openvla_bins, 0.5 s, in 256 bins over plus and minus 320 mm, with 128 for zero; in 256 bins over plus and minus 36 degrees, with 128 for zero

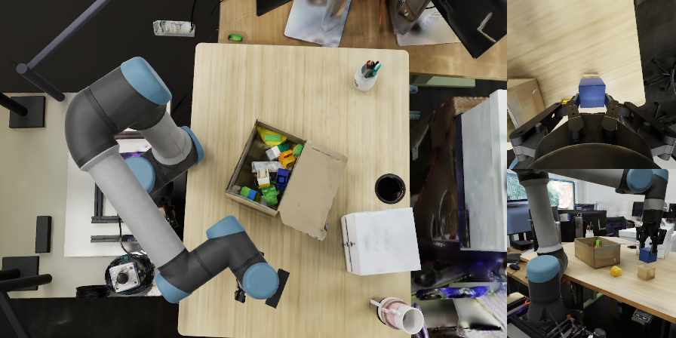R -20 284 1278, -13 16 98, -39 90 -20, 49. Camera 1436, 0 -16 -99

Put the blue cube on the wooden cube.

128 129 132 128 128 128 27
